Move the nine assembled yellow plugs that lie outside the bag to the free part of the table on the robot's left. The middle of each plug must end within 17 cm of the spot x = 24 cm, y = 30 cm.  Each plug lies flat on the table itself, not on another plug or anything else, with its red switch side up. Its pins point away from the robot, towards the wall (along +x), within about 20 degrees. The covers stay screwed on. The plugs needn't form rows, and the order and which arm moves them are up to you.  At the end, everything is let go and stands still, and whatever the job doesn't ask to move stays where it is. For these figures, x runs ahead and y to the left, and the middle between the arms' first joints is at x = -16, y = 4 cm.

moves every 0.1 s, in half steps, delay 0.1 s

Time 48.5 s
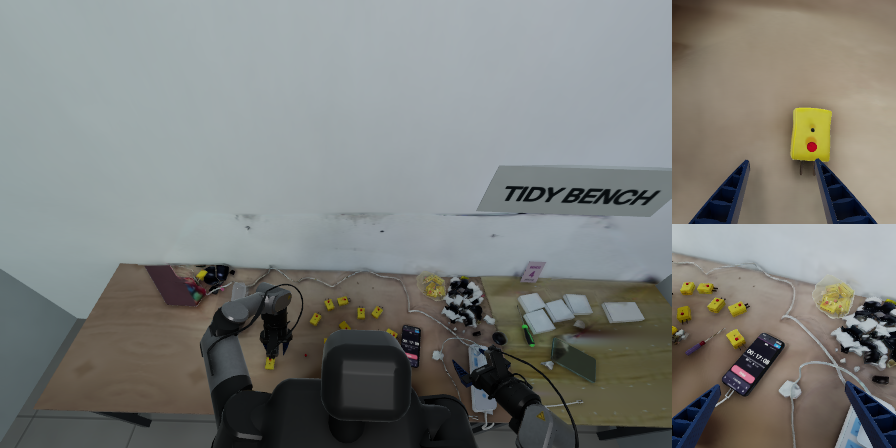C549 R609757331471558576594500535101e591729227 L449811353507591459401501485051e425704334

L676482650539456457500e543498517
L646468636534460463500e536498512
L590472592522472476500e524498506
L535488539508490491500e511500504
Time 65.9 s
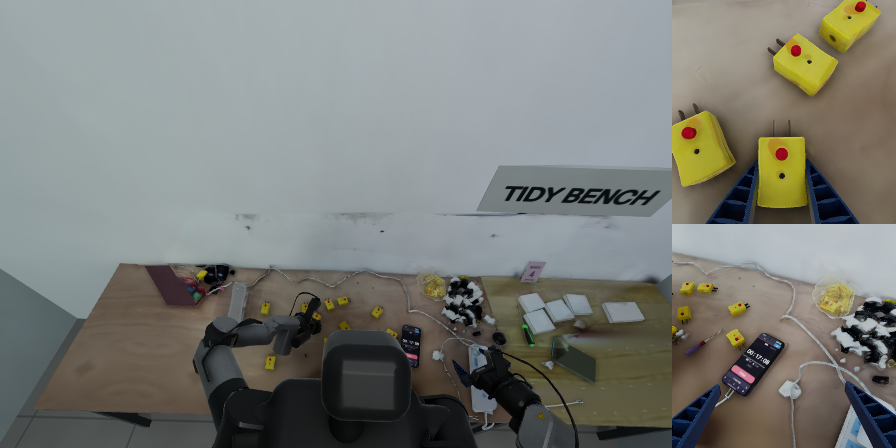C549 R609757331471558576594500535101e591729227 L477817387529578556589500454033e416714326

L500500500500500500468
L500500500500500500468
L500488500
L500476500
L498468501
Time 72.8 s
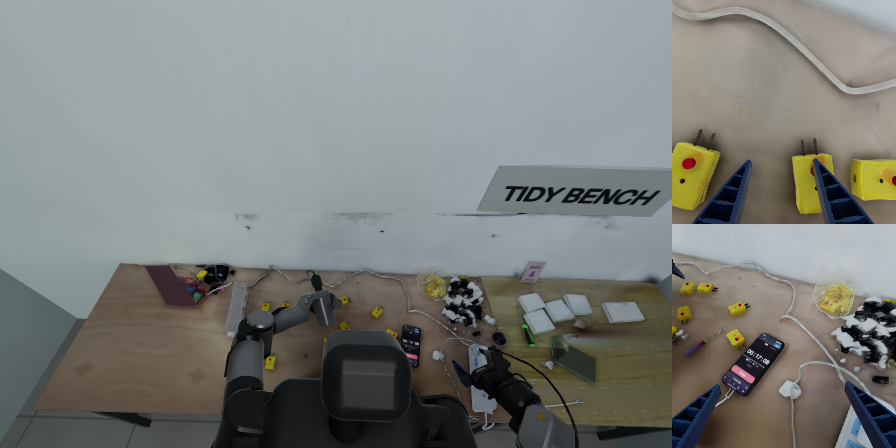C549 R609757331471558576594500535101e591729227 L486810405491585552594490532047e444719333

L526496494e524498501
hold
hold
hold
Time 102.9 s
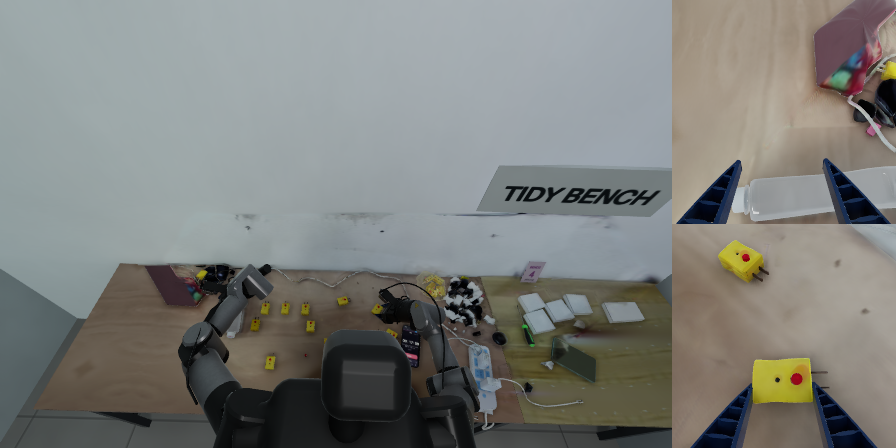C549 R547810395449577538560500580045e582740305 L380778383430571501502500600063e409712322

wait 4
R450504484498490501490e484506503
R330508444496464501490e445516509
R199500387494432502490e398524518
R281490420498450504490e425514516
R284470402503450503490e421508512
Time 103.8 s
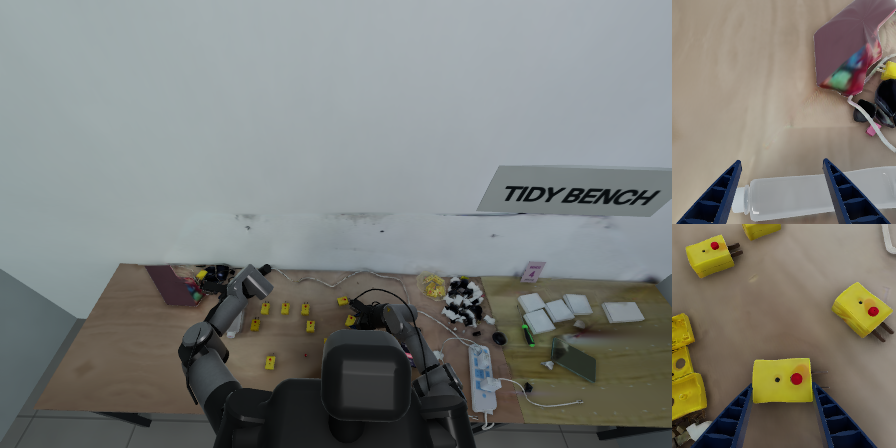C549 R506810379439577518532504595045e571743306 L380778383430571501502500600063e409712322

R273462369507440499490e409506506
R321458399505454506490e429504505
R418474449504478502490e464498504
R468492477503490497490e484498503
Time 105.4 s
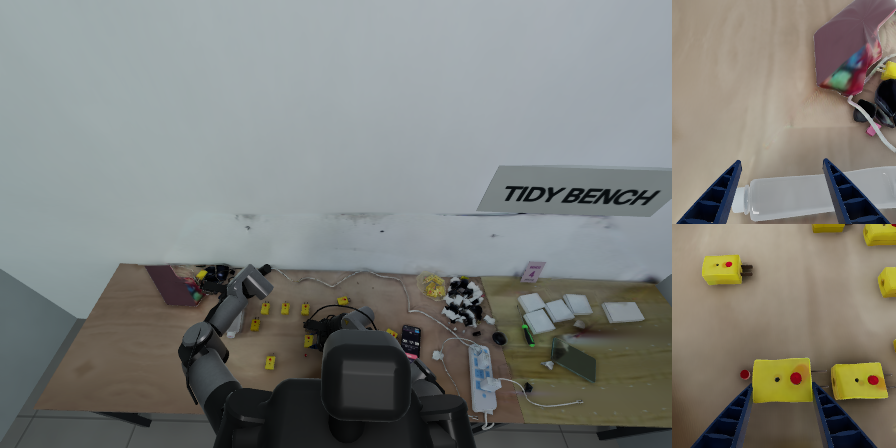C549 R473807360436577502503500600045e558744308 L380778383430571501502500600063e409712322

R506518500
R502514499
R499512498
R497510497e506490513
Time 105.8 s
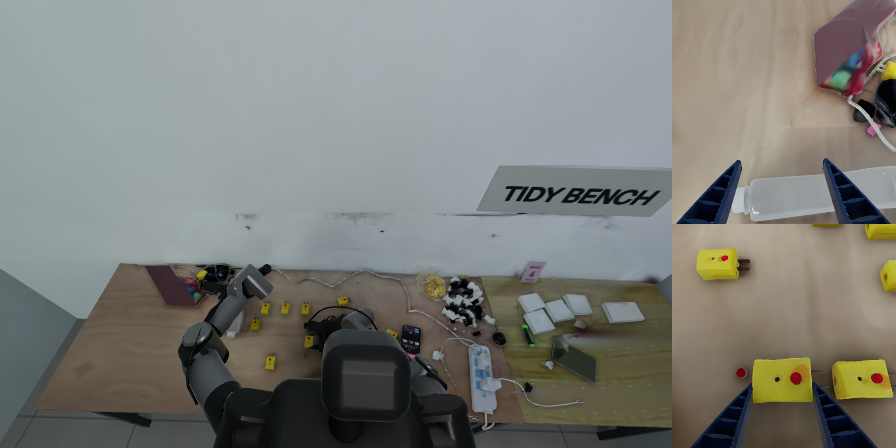C549 R474810360436577502503500600045e560742310 L380778383430571501502500600063e409712322

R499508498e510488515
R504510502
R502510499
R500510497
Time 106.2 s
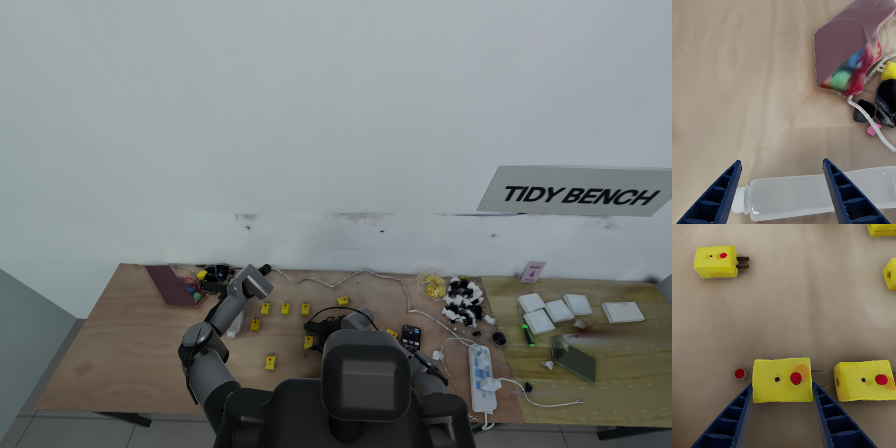C549 R474811360436577502503500600045e561741312 L380778383430571501502500600063e409712322

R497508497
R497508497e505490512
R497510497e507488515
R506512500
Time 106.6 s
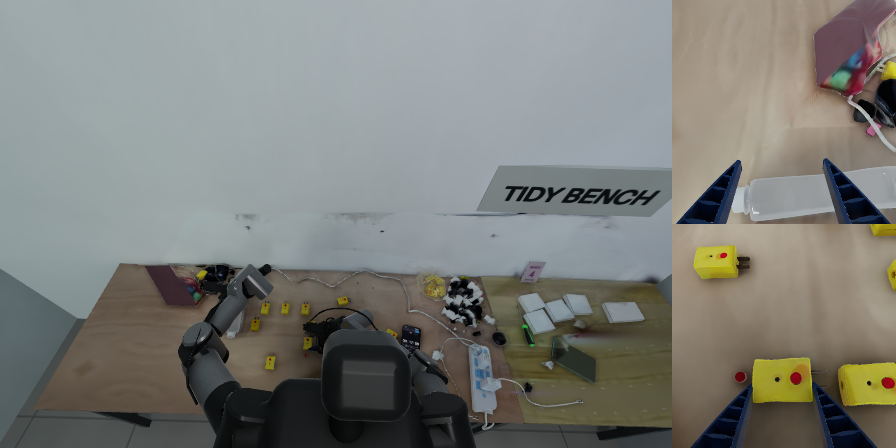C549 R473812360436577502503500600045e561740312 L380778383430571501502500600063e409712322

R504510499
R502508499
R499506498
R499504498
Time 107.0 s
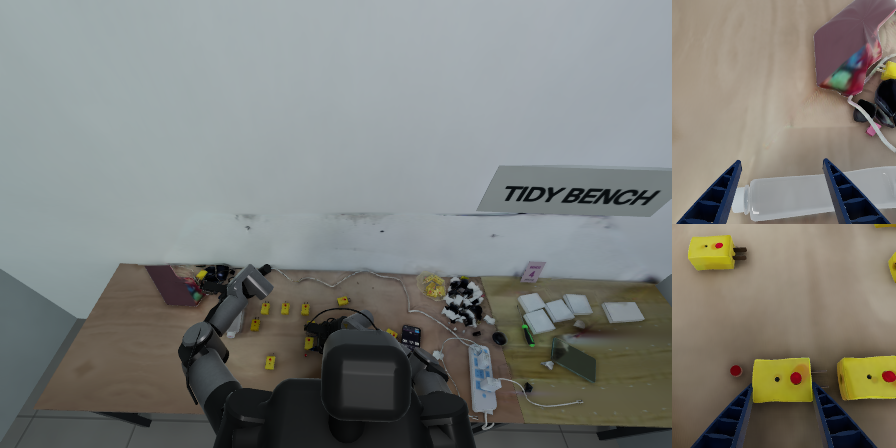C549 R474814360436577502503500600045e561740313 L380778383430571501502500600063e409712322

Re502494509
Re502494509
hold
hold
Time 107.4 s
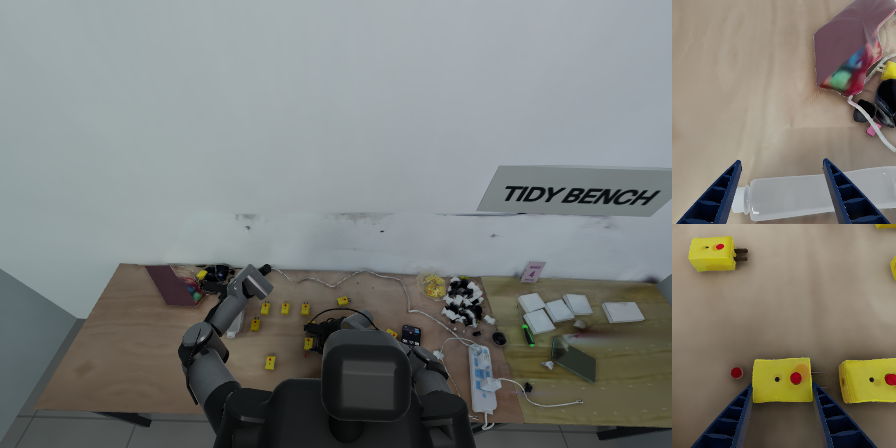C549 R473814360436577502503500600045e561739314 L380778383430571501502500600063e409712322

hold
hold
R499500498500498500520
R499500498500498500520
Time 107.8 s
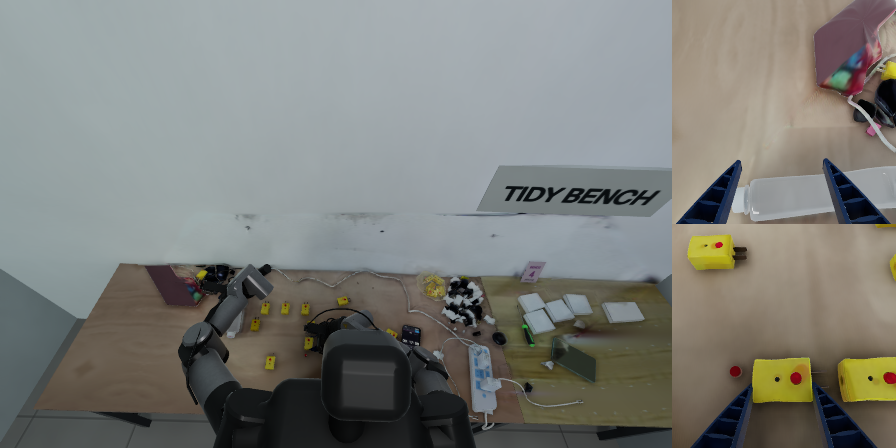C549 R473814360436577501502500600046e561739314 L380778383430571501502500600063e409712322

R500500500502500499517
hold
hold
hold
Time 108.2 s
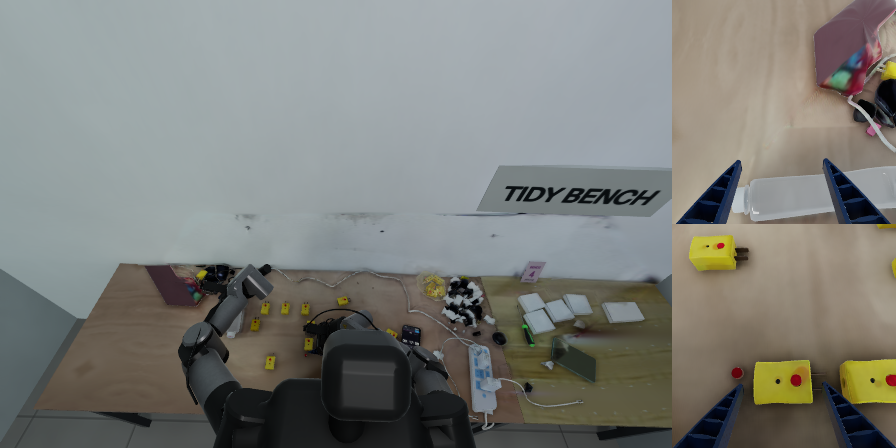C549 R473814360437577502502500600063e561739314 L380778383430571501502500600063e409712322

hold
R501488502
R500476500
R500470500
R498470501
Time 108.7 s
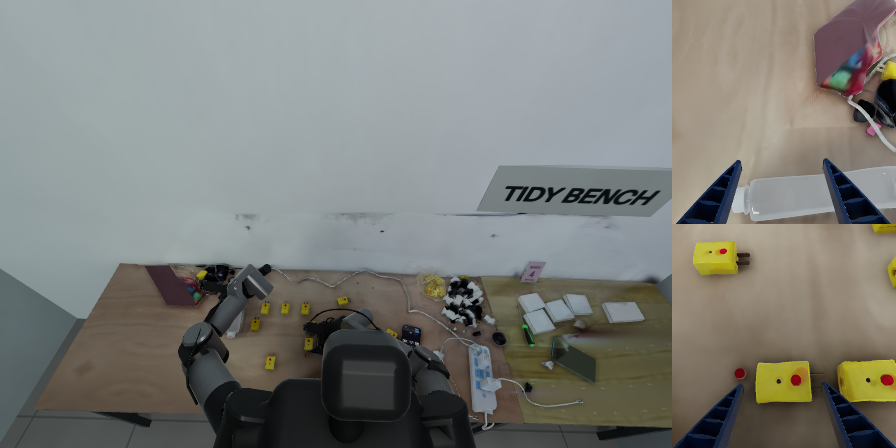C549 R473811360437577502503500600063e563739314 L380778383430571501502500600063e409712322

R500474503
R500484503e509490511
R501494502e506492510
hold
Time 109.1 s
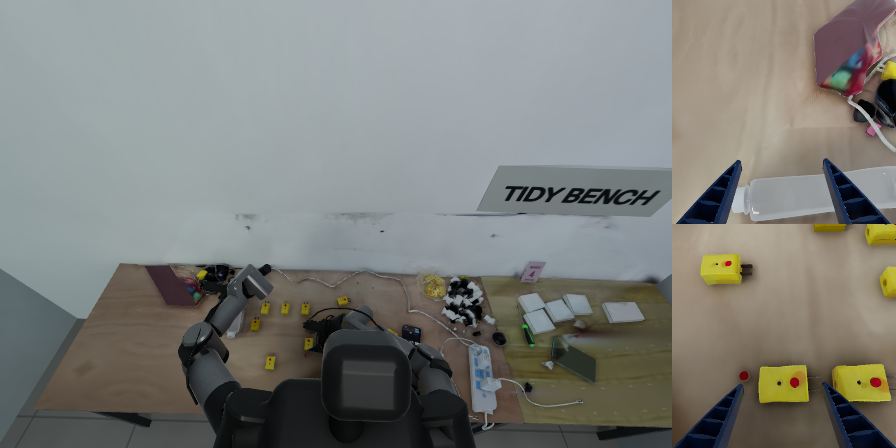C549 R473807360437577502502500600063e565737316 L380778383430571501502500600063e409712322

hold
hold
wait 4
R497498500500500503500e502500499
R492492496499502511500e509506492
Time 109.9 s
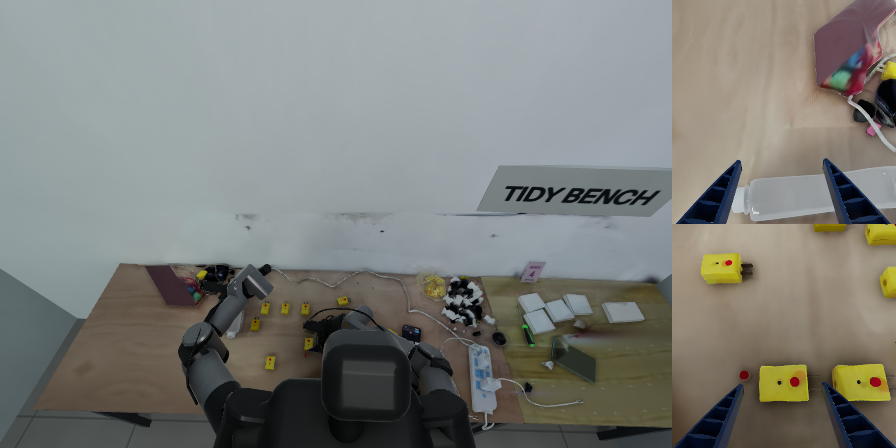C549 R473807360436577502502500600063e566737315 L380778383430571501502500600063e409712322

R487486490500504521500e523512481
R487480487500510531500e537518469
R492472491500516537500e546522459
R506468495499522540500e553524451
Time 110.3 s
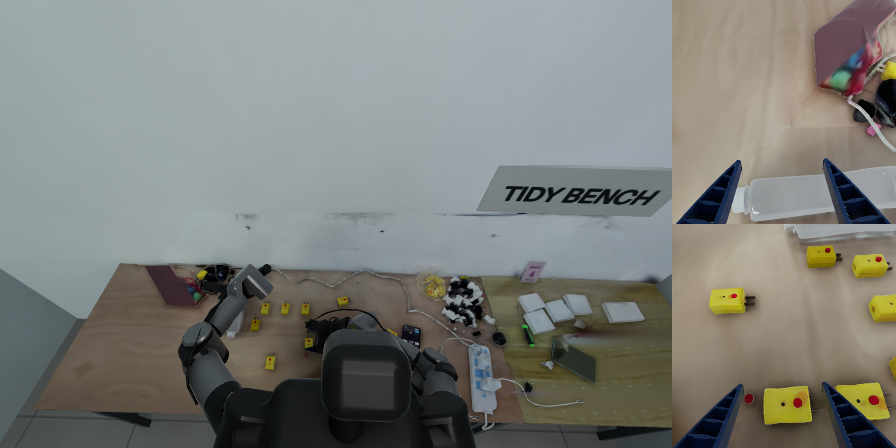C549 R470802359423564506507500600063e570739312 L380778383430571501502500600063e409712322

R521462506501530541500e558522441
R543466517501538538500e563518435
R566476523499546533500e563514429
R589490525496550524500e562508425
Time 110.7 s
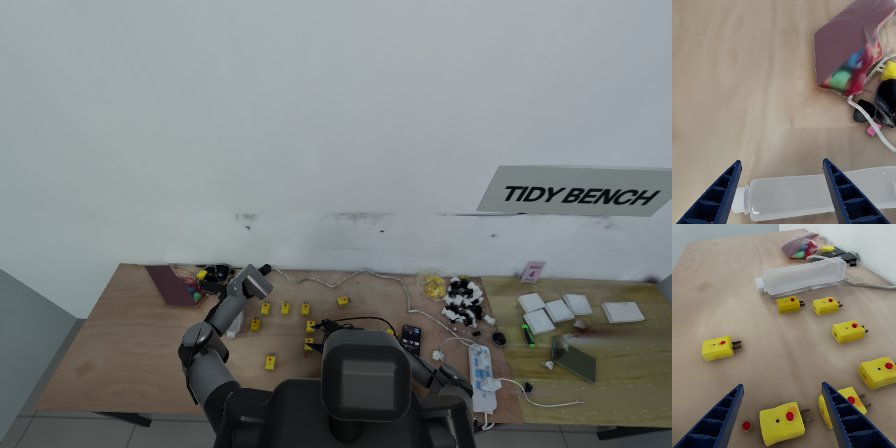C549 R475793362412539526530503595063e582743300 L380778383430571501502500600063e409712322

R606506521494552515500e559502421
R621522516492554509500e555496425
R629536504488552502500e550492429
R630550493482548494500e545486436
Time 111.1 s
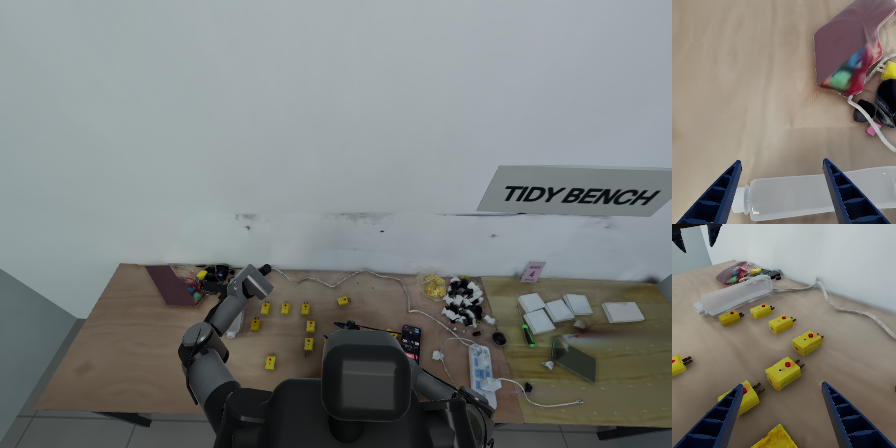C549 R500796368427533560566512574063e594743285 L380778383430571501502500600063e409712322

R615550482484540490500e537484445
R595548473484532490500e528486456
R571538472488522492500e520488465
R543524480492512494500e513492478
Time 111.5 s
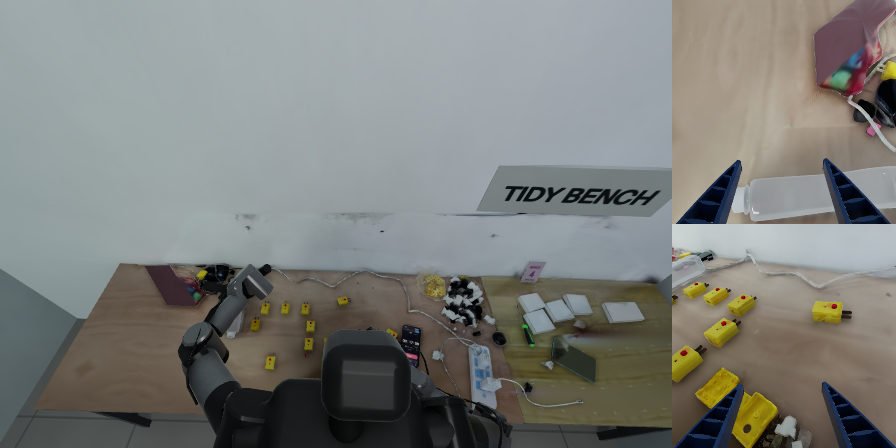C549 R518803365444542571582513556063e600741276 L380778383430571501502500600063e409712322

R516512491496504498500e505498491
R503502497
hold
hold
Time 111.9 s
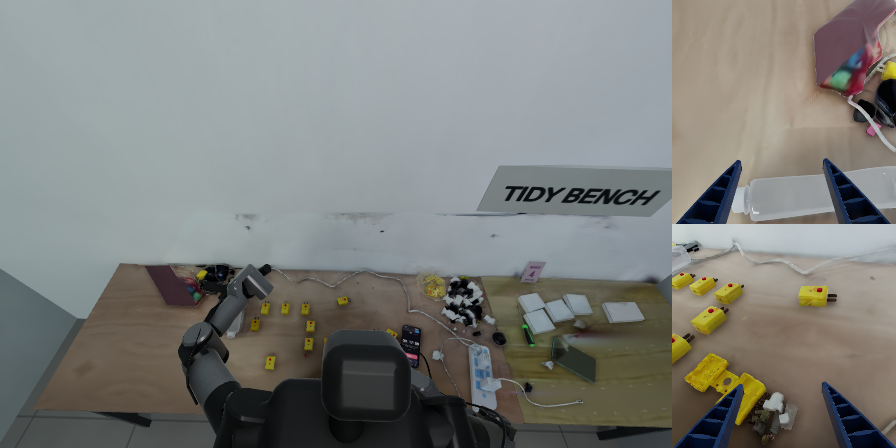C549 R522806363447545572584513553063e601740274 L380778383430571501502500600063e409712322

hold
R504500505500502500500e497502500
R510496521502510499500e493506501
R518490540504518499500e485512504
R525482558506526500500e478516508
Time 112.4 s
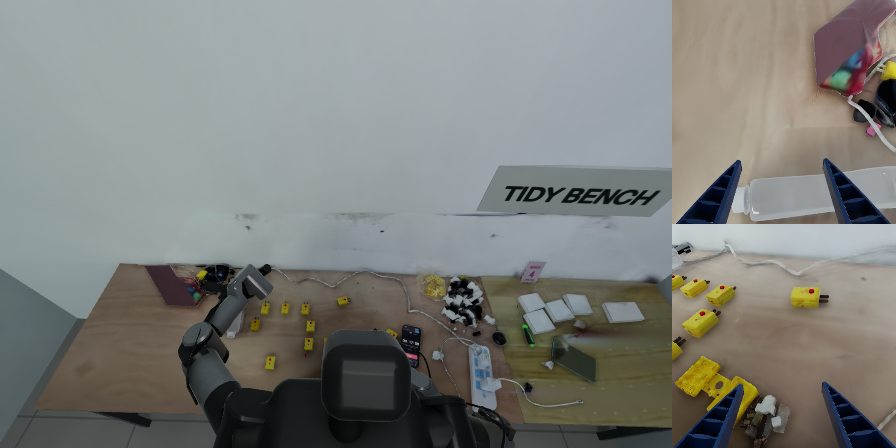C549 R524805367452545576587512547063e600741274 L380778383430571501502500600063e409712322

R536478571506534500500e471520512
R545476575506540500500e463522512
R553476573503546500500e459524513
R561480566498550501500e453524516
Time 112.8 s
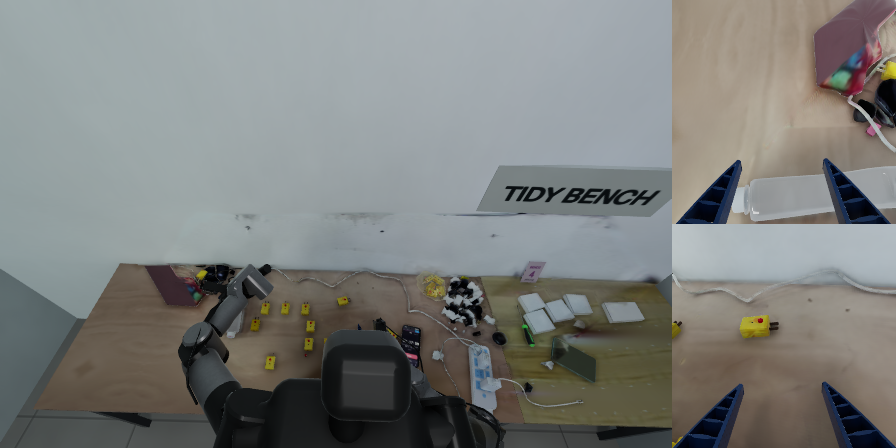C549 R533801379473543586596511525063e594745276 L380778383430571501502500600063e409712322

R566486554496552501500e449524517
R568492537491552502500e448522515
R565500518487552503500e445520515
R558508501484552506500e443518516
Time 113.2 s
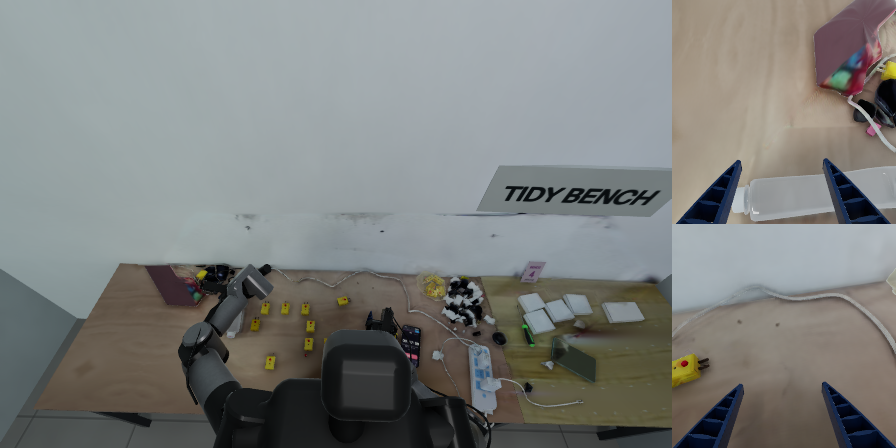C549 R547800388506547588598512487063e584749279 L380778383430571501502500600063e409712322

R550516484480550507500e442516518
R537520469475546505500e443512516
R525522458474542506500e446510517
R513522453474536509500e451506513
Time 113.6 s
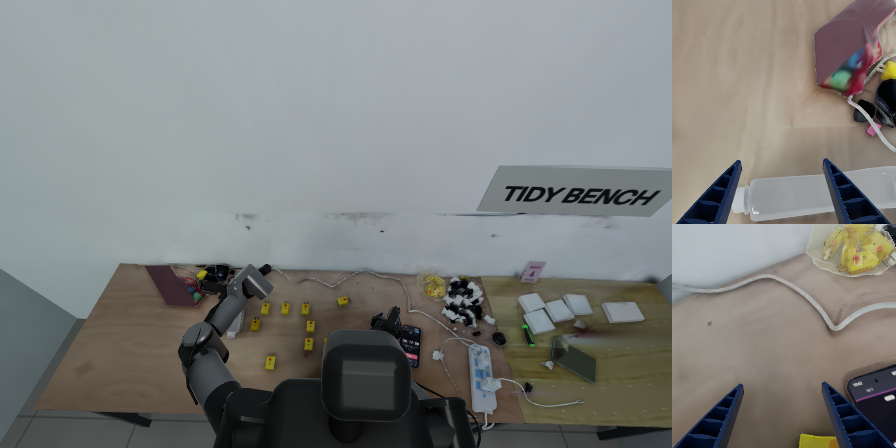C549 R558804382536563569585509448063e572752282 L380778383430571501502500600063e409712322

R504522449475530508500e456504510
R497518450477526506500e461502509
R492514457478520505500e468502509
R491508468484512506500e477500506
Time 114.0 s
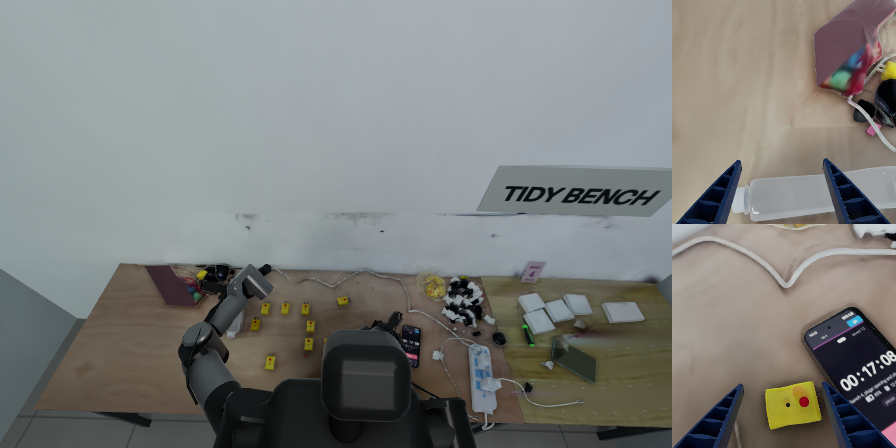C549 R559808372544574551574503433063e565753284 L380778383430571501502500600063e409712322

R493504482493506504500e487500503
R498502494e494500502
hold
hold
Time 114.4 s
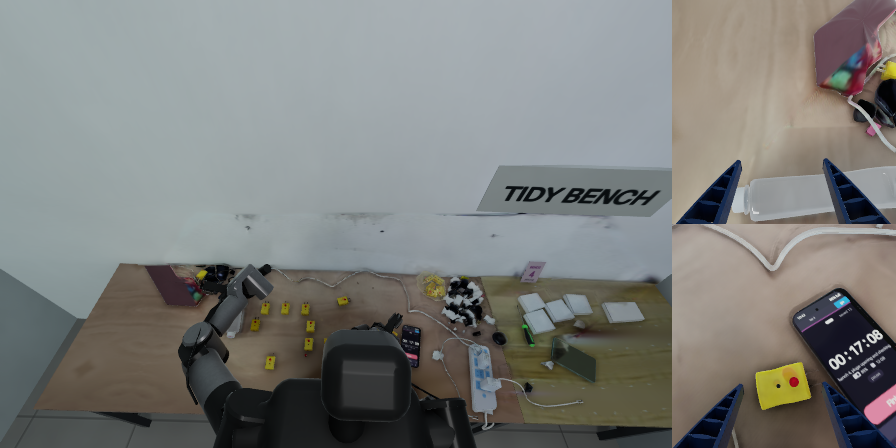C549 R558809369544577545571500430063e563753285 L380778383430571501502500600063e409712322

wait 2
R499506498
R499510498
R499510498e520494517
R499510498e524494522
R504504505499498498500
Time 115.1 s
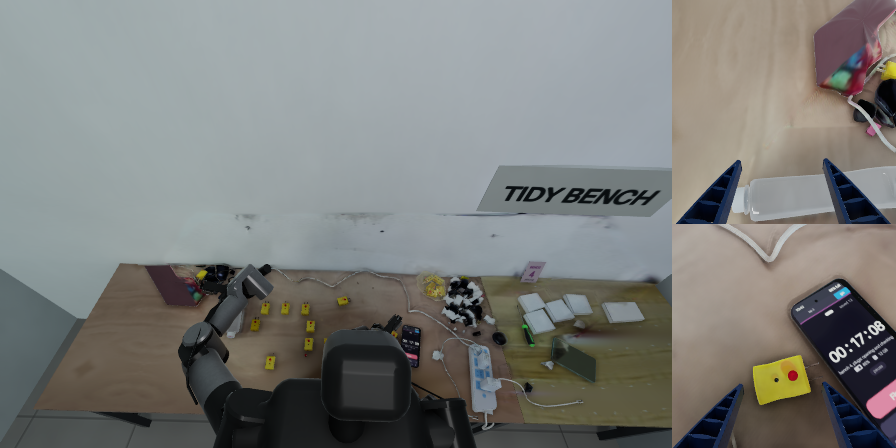C549 R558811369544578545570501429063e564753286 L380778383430571501502500600063e409712322

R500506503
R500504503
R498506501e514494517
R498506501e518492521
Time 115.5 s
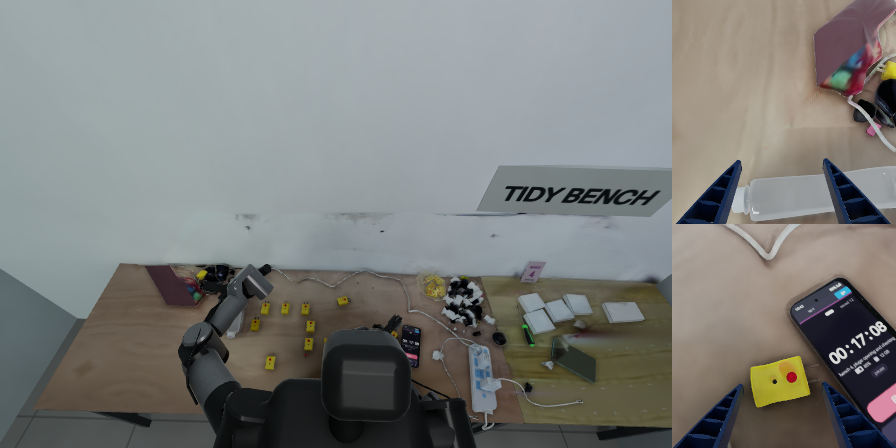C549 R557813368544579544570501429063e566752287 L380778383430571501502500600063e409712322

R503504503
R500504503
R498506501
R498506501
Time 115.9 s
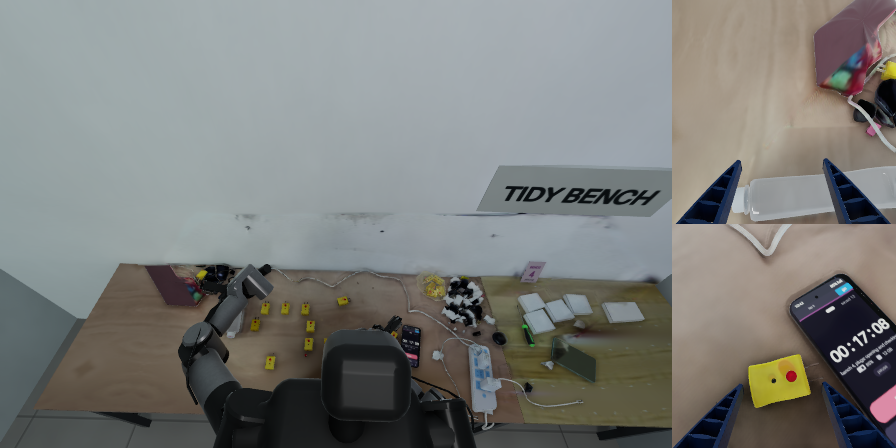C549 R558814368544578544571500429063e568752289 L380778383430571501502500600063e409712322

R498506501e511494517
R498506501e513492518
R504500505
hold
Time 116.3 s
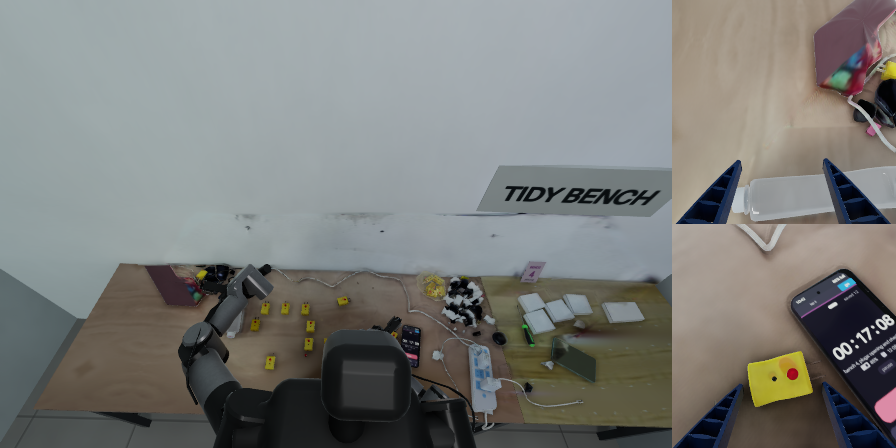C549 R558815368544578544571500429063e569751290 L380778383430571501502500600063e409712322

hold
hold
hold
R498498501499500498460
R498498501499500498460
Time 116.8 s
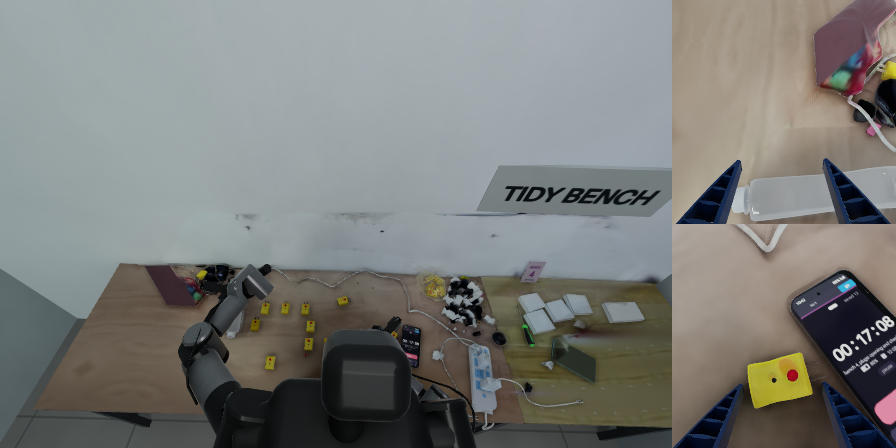C549 R558815369544578544571500429057e570751291 L380778383430571501502500600063e409712322

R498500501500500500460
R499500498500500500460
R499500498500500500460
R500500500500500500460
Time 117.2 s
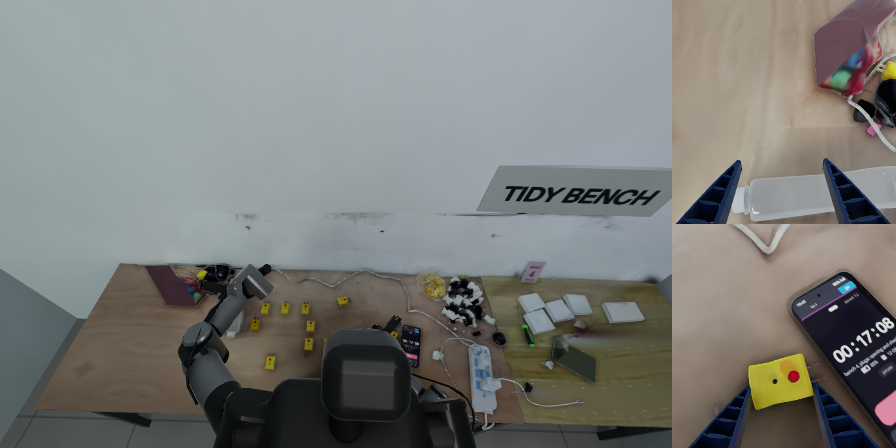C549 R558815369544578544571500429048e569751291 L380778383430571501502500600063e409712322

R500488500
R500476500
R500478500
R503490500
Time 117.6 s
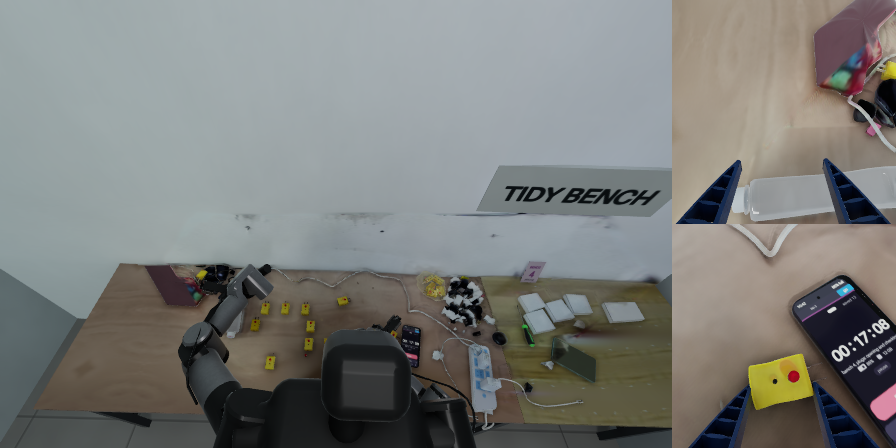C549 R557812369544578544571500429048e570751291 L380778383430571501502500600063e409712322

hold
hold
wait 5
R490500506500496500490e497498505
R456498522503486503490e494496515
